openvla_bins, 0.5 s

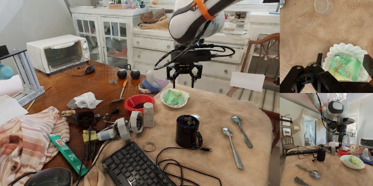R 187 -28 749, 9 87 49, -99 3 12, 72. Camera 518, -2 -86 -51

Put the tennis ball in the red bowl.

129 117 171 111 148 132 208
